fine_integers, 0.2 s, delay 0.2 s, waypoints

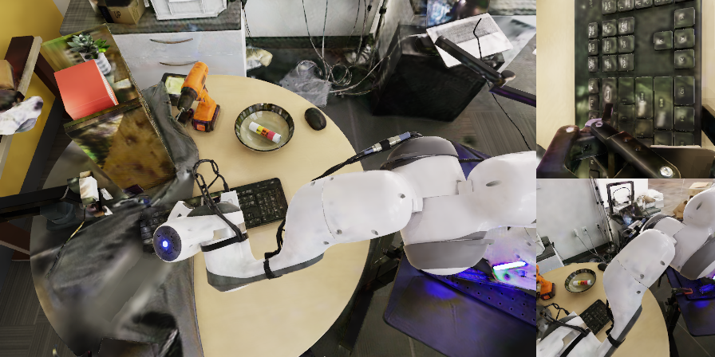R 685 223 26, 2 -50 -87, -60 69 -41, 85. Camera 431 450 915, 21 -41 -89, -89 -45 0
68454,22329,2607,9209,-27548,7463,8465

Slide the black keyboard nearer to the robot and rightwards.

68486,22605,7493,9366,-27381,7986,8480
